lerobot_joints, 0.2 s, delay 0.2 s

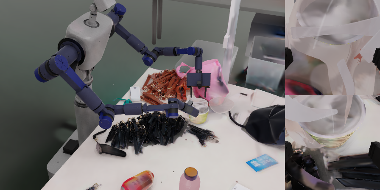R joints -37 97 77 -61 41 70 -59, 645 21 119, 25 69 -68, 94 -34 1, 81. L joints 16 93 -65 -56 -42 88 42, 651 195 125, 17 -48 -86, -94 -35 1, 82. Camera 903 -1535 1301, -28 77 -56, 94 34 0
{"right_j1.pos": -37.1, "right_j2.pos": 97.3, "right_j3.pos": 76.6, "right_j4.pos": -60.9, "right_j5.pos": 41.2, "right_j6.pos": 70.1, "right_j7.pos": -59.2, "right_grip.pos": 99, "left_j1.pos": 16.1, "left_j2.pos": 93.0, "left_j3.pos": -64.7, "left_j4.pos": -56.4, "left_j5.pos": -41.9, "left_j6.pos": 87.8, "left_j7.pos": 42.0, "left_grip.pos": 100}

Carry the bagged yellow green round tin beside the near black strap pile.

{"right_j1.pos": -36.6, "right_j2.pos": 97.6, "right_j3.pos": 76.7, "right_j4.pos": -59.6, "right_j5.pos": 41.6, "right_j6.pos": 69.6, "right_j7.pos": -59.8, "right_grip.pos": 100, "left_j1.pos": 15.4, "left_j2.pos": 93.3, "left_j3.pos": -64.5, "left_j4.pos": -55.1, "left_j5.pos": -42.1, "left_j6.pos": 87.3, "left_j7.pos": 42.8, "left_grip.pos": 100}
